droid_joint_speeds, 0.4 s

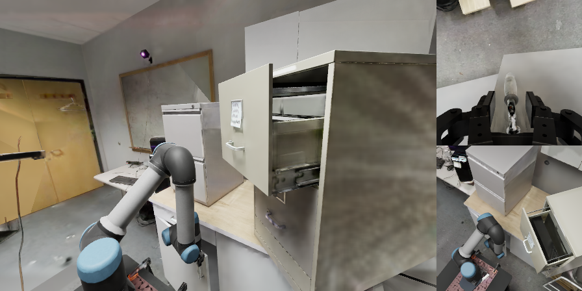R joints -199 -41 135 -186 -90 -182, 424 -1 -184, 3 -1 -100, 28 96 0, 34. Camera -163 -590 669, 80 55 -23, 55 -83 -6

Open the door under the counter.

[0.01, -0.18, 0.04, 0.15, 0.00, 0.01, 0.60]
